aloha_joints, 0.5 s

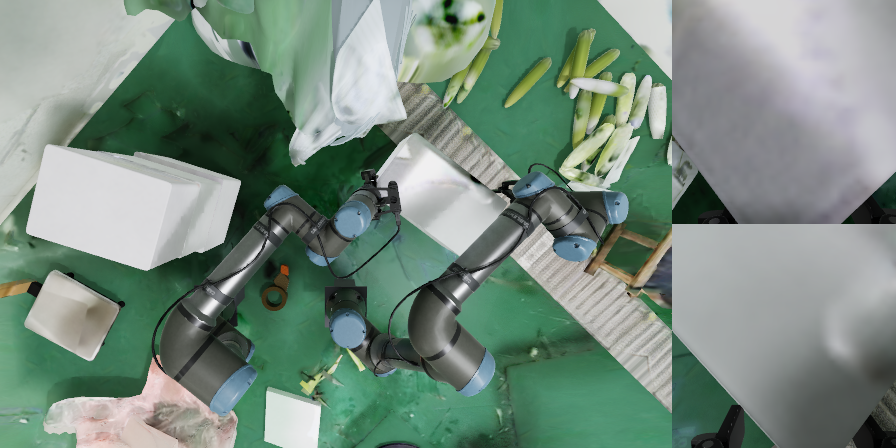R joints -134 -121 -62 -112 112 -149, 411 -684 503, -1 57 -82, 98 15 10, 72. L joints -130 -111 -84 -54 87 38, 453 -333 507, 22 -30 -93, -96 -21 -16, 69. Camera 452 -213 1565, -10 0 -99, 1 -100 0
[-2.276, -1.944, -1.463, -0.937, 1.514, 0.665, 0.78, -2.336, -2.111, -1.086, -1.947, 1.962, -2.609, 0.82]

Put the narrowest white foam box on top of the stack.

[-2.260, -1.906, -1.452, -0.976, 1.501, 0.682, 0.68, -2.318, -2.076, -1.079, -1.981, 1.974, -2.592, 0.71]
